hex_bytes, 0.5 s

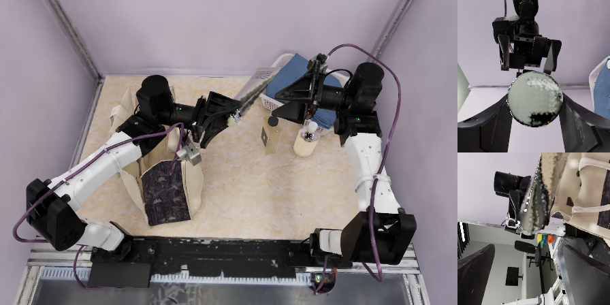R 115 548 439, -97 0 23, 5 98 19, 83. L 10 559 416, 98 1 -22, 0 100 2, 49. Camera 965, -1 88 48, 100 1 0

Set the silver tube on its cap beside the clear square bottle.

8348558BB8019747C30B98017F18038027FB807F03
